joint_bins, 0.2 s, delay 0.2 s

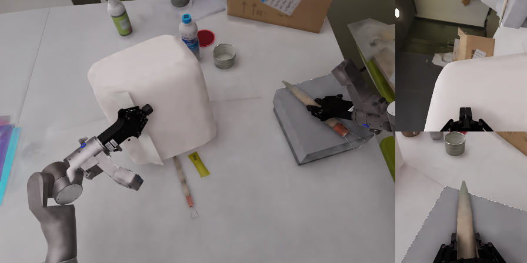R joints 21 41 -5 -81 7 39 52, 563 -328 125, 61 43 -67, 57 -82 0, 26. L joints -9 19 -2 -96 42 -44 -32, 522 124 263, 63 -77 -1, -14 -10 -98, 0. Camera 149 -24 854, 45 5 -89, -7 -99 -9

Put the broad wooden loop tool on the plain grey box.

128 128 128 128 128 128 128 0 128 128 128 128 128 128 128 0
